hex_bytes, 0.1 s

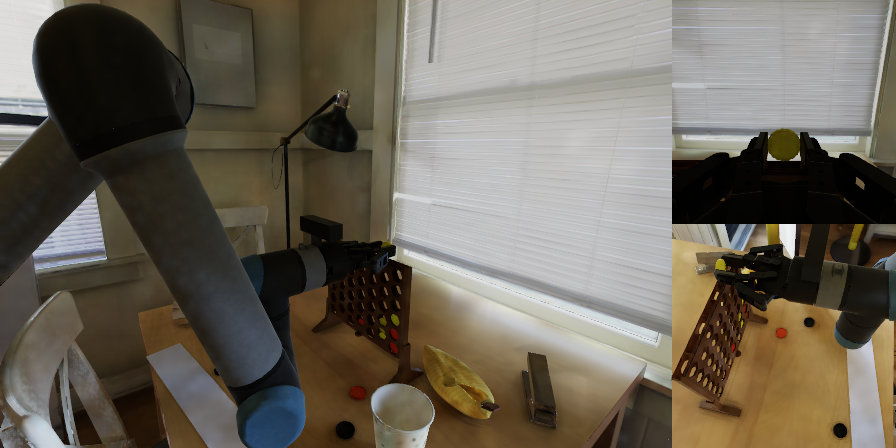R 90 198 615, 80 0 59, 59 0 -80, 28. Camera 466, 0 23 97, 100 -1 0

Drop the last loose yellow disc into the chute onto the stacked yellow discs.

7F07FF800800800800FFD
